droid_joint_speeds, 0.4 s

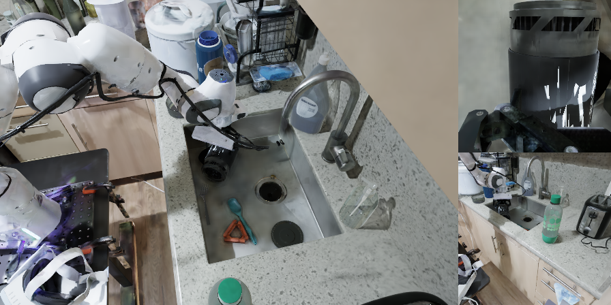R joints -1 39 13 -106 -11 141 -38, 618 134 -64, -3 2 -100, -82 57 4, 88. Camera 472 -564 822, 16 60 -79, 97 -25 0

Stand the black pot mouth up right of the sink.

[0.01, 0.00, -0.01, -0.01, 0.00, 0.01, 0.00, 0.05]
